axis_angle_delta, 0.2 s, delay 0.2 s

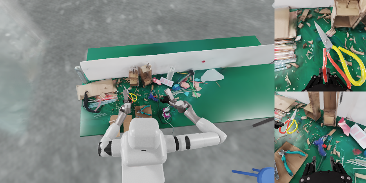R 463 -234 192, 65 41 -64, 53 -85 0, 39. L 543 117 61, 71 2 -70, 3 -100 1, 10. Camera -129 36 1399, 49 -2 -87, -7 -100 -1

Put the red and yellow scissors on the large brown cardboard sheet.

right position: 0.0 0.0 0.0; gripper: 4.0
left position: -6.0 -2.7 -0.1; rotation: 0.02 -0.01 -1.00 17.3; gripper: 0.0
